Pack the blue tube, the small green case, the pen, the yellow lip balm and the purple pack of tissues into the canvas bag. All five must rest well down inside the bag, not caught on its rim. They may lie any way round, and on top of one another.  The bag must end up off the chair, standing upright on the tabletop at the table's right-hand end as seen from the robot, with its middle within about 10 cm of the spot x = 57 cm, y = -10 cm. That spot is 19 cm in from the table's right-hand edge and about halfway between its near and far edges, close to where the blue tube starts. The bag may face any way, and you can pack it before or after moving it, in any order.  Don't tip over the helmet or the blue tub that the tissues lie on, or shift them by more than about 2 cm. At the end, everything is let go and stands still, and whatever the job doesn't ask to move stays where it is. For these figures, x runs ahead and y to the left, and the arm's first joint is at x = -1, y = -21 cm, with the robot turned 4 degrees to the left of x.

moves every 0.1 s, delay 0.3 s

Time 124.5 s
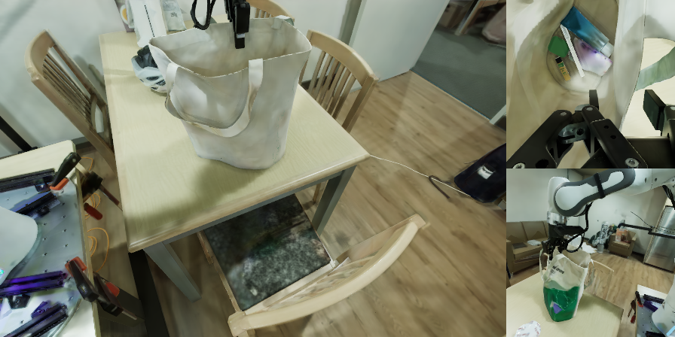C551 R492566401500600504473496596048e402468326

R498500498
R498500498
R498483498
R499466499
R499451499
R499441499
R499439498
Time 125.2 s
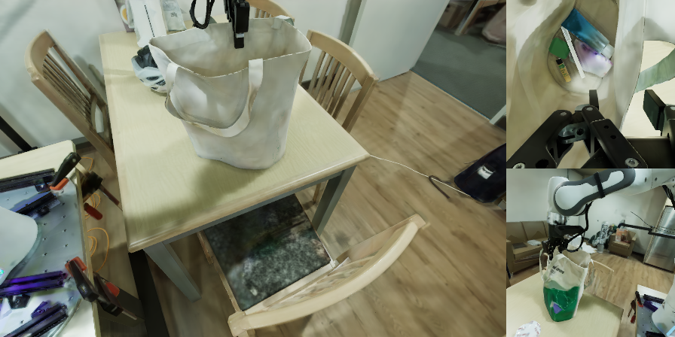C551 R492564401499600503473497596048e401468326

R499441498
R500460498
R501479499
R502494499
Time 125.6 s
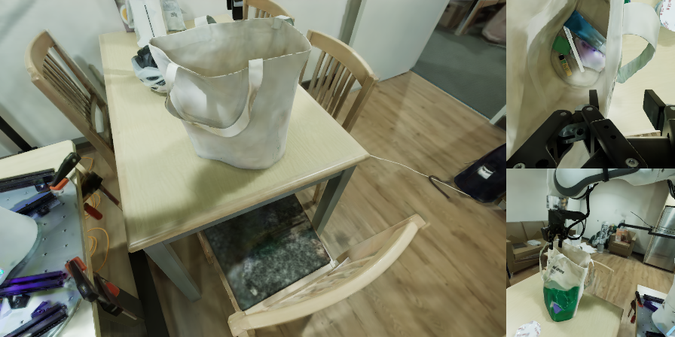C551 R491549401499600503472496596048e399466324

R502501499
R502502500
R502501500
hold
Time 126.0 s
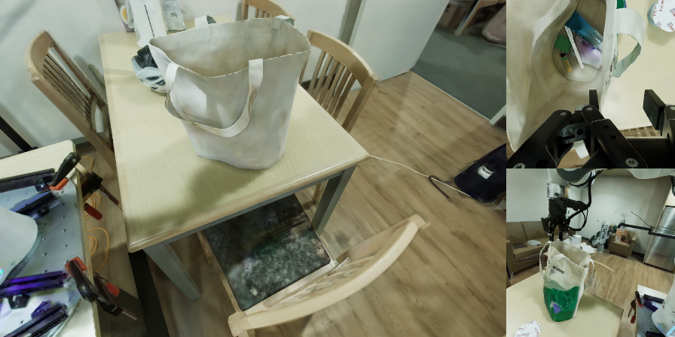C551 R491541401499600504472496596048e398466323

hold
R501499501
hold
hold
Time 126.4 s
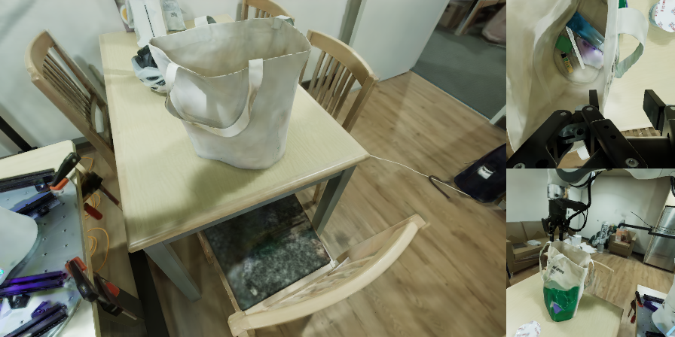C551 R491541400499600503473497596048e398466323

hold
hold
hold
hold
hold
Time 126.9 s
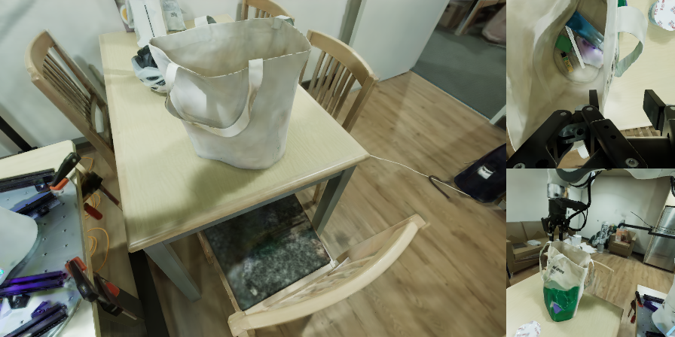C551 R491541400499600503473496596048e398466323

hold
hold
hold
hold
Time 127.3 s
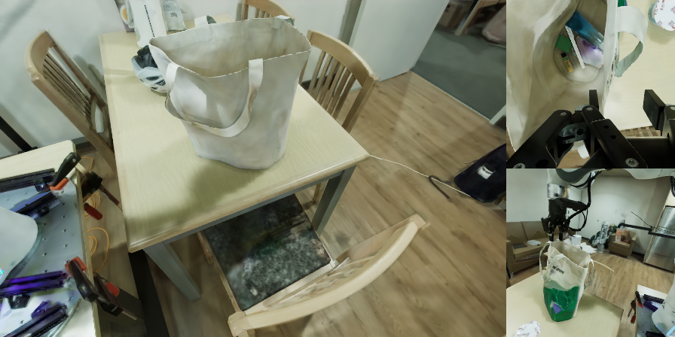C551 R491541400499600503473496596048e398466323

hold
hold
hold
hold
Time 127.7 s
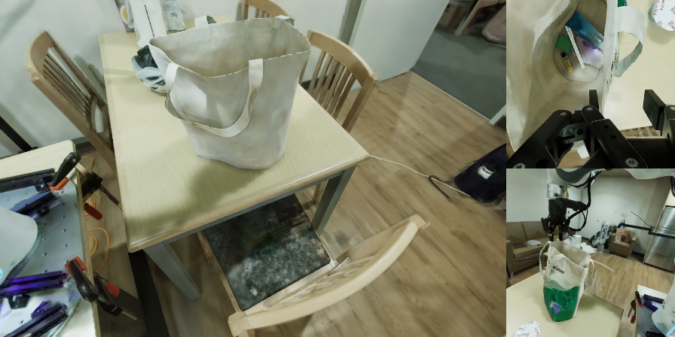C551 R491541401499600503473496596048e398466323

done
